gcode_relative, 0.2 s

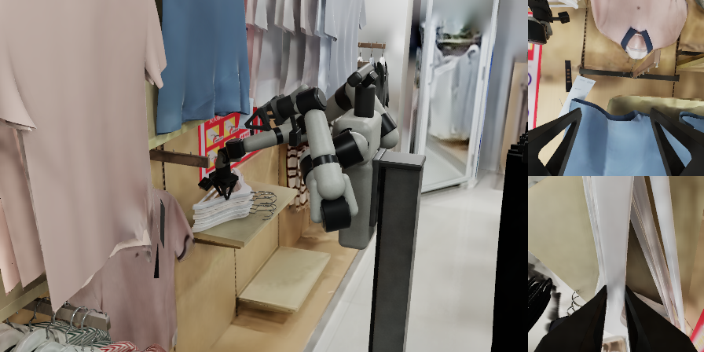R 534 -141 106, 3 -15 -99, 93 -36 8, 22. L 246 222 521, 90 -2 -43, -1 100 -8, 89. Camera -392 1670 929, 37 -87 -34, -92 -39 0

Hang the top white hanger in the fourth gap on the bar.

T1 G91 G1 X0.1 Y-1.3 Z0.0 A0.0 B0.3 C-0.4 S0.0
T2 G91 G1 X0.0 Y0.0 Z0.0 A0.0 B0.0 C0.0 S89.1
